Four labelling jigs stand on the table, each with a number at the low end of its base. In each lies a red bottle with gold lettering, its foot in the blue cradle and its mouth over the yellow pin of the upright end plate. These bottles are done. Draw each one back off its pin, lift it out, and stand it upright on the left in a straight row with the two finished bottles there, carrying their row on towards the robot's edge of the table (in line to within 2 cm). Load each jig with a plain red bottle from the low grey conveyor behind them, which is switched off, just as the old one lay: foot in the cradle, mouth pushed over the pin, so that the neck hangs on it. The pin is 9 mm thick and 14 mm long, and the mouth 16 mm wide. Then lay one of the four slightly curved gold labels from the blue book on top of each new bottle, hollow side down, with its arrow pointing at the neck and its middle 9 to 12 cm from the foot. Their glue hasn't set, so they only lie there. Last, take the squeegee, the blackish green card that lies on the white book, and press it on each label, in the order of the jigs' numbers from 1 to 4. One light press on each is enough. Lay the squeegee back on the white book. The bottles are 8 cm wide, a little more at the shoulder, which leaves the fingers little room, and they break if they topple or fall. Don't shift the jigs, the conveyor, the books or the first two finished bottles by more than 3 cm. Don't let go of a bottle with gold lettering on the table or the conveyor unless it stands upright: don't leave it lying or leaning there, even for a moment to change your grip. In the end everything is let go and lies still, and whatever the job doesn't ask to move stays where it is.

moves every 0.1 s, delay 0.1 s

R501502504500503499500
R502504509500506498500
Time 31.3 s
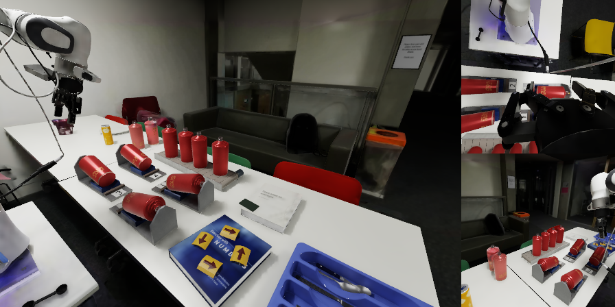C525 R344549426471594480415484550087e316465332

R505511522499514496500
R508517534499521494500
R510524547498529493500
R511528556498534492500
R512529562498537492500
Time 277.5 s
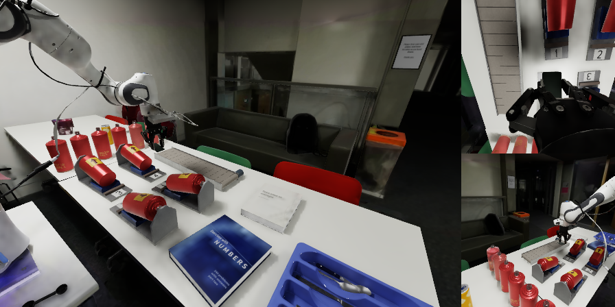C525 R414595472506600496439501420046e349475388

R583487434494501495490
R584487436495501495490
R586488439495501495490
R588490441495501495490
R590493443494501495490
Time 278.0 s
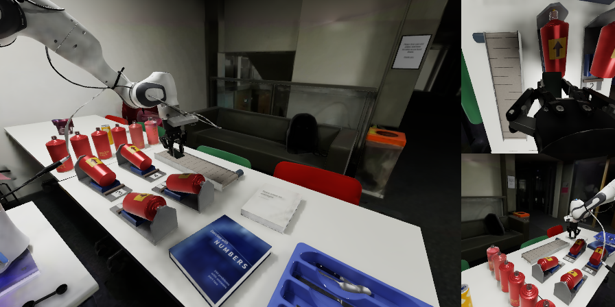C525 R444592448511599492436501423046e356475384

R592497444493501495490
R593498445493501495490
R594499445493501495490
R595499444493501495490
R595499444493501496490
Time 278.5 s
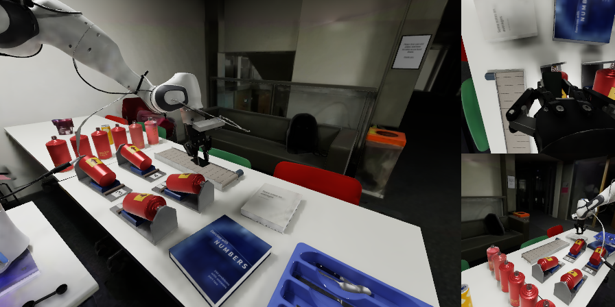C525 R476591426517598487434502425046e368481383

R592502447493501496490
R588506452493502497490
R579515462494502498490
R573523471495501499490
R563534483496501500490
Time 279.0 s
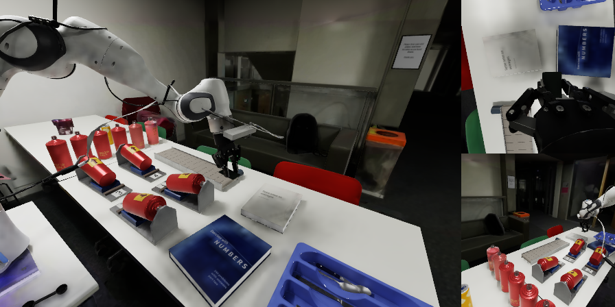C525 R503592408522596482432501427046e382492383

R557543492
R548551500
R543555505
R536553506
R530548505
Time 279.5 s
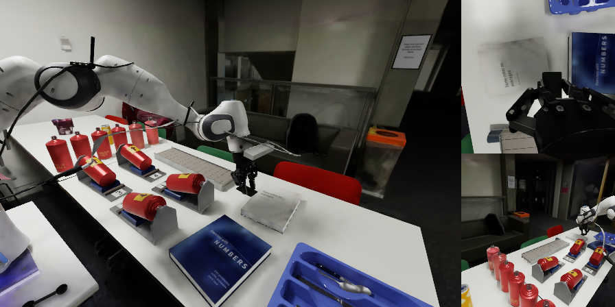C525 R522611404522595478432499427046e397516384

R522539502
R515532499
R509522496
R505515495
R504508495
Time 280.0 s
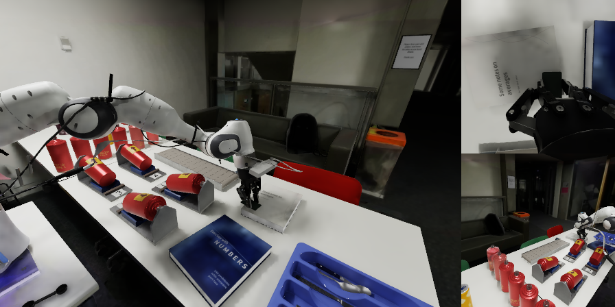C525 R526628406522595478433498426046e402534384

R503505496
R504503496
R504503496
R504502495
R504502495
R504502495
R504502495
R504502495
R503502495
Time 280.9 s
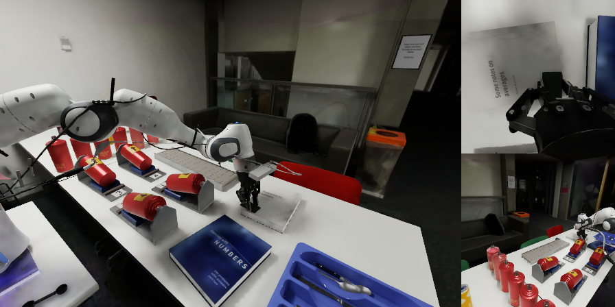C525 R526630405521595478432498426046e402536383

R503502496
R502502496
R501502497500500500520
R501502497500500500520
R501502498500500500520
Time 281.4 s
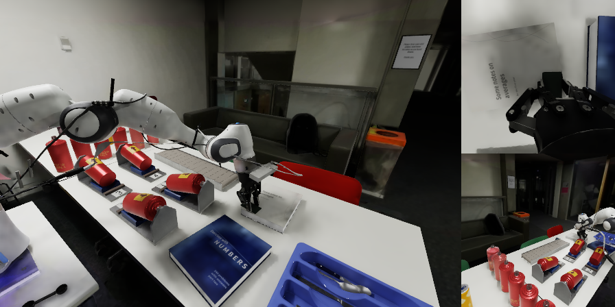C525 R526630405521595479432499427046e403536383

R501500499500500500513
R500499502
R500498503
R500498503
R500498503
R500498503
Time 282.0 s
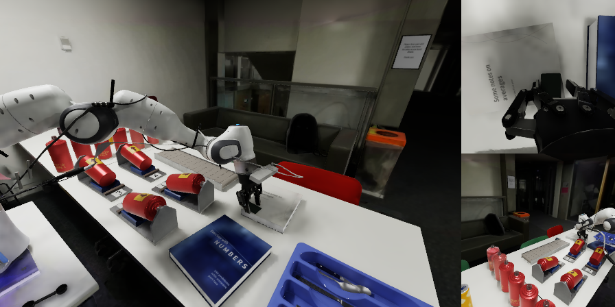C525 R526631404521595479431499427066e403536382

R500498502
R500498501
R501498500
R502494500
R503490500
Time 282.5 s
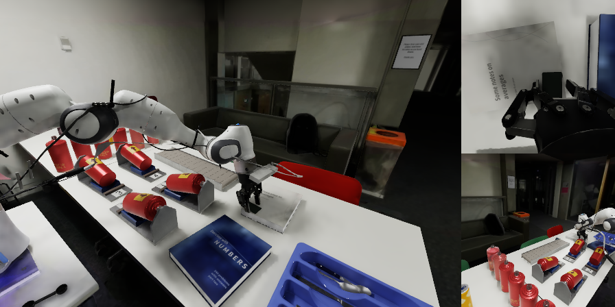C525 R526631405521596479432499427066e403536382

R500479498
R496470496
R486457492
R476446488
R464439484497500502500
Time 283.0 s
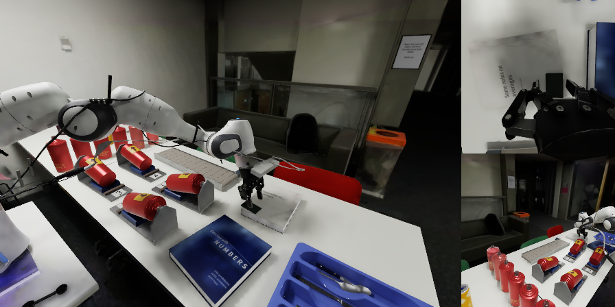C525 R528624406524595481432502427066e402532382

R456435481497500503500
R451437479497500503500
R449441478498500503500
R452451478498500503500
R455459480499500503500
